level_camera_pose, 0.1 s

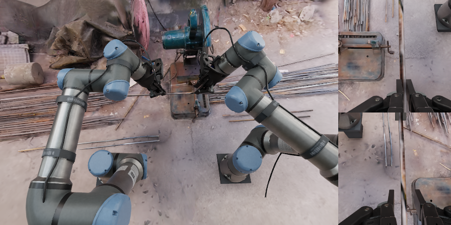R 130 712 483, -48 88 -1, -3 0 100, 29. L -26 730 477, 51 86 2, 4 0 -100, 8. Camera 1200, 0 89 46, 100 -1 0
R532678371452588499497500600029 L494683369551586502504500400008

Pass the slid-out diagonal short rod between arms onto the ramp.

R524672370451587499497500600029 L500673369551586502502500400000
